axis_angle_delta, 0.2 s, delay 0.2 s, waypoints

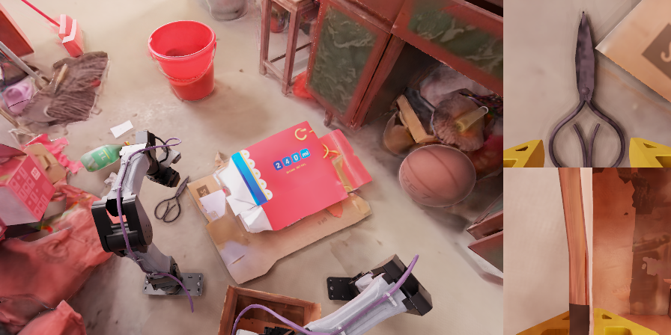R -165 -7 168, 1 20 -98, 99 -15 -2, 3. L 345 365 130, 20 -9 -98, -36 -93 1, 44. Camera -115 21 966, 53 3 -85, 3 -100 -2

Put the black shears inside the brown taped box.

right position: 0.2 -0.3 0.0; rotation: -0.95 -0.29 -0.07 1.3; gripper: 0.0
left position: 0.0 0.2 -4.0; rotation: 0.35 0.92 0.17 5.4; gripper: 4.4
